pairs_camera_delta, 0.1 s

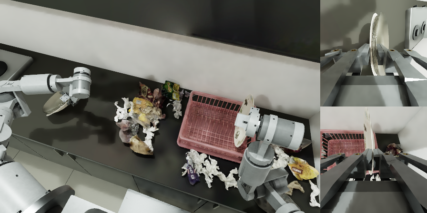R 355 62 767, 41 6 91, 88 25 -41, 2. L -477 -30 1006, -54 28 80, -65 -73 -18, 15. Camera 981, 0 -56 -83

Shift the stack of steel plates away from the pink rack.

R: position x=+2 y=-3 z=-2 rotation rx=+0.0 ry=+0.3 rz=+0.0 grip=-2 | L: position x=+17 y=+20 z=+17 rotation rx=+2.9 ry=-5.3 rz=+2.7 grip=-15
